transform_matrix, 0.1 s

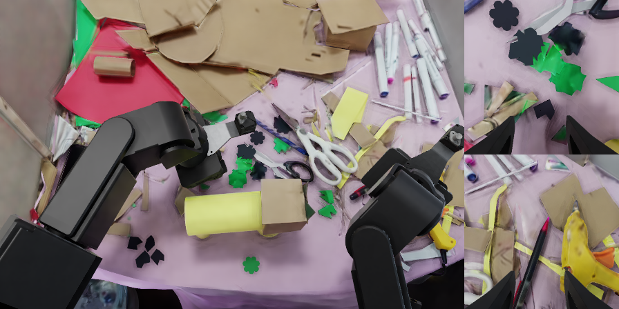R 489 -258 89, 47 -45 -76, -70 -72 -1, 41. L 527 51 39, 10 -33 -94, -94 -34 1, 44. Camera 288 38 657, 38 -3 -92, -1 -100 3
right matrix: 0.540 -0.697 0.472 0.489 -0.534 -0.717 -0.447 -0.258 0.650 -0.010 -0.760 0.089; gripper: 0.041
left matrix: 0.320 -0.942 0.104 0.527 -0.883 -0.336 -0.328 0.051 0.344 0.013 -0.939 0.039; gripper: 0.044

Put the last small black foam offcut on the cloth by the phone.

right matrix: 0.543 -0.722 0.429 0.491 -0.568 -0.692 -0.445 -0.259 0.618 -0.002 -0.786 0.074; gripper: 0.042
left matrix: 0.319 -0.941 0.112 0.529 -0.882 -0.338 -0.328 0.048 0.347 0.006 -0.938 0.042; gripper: 0.043
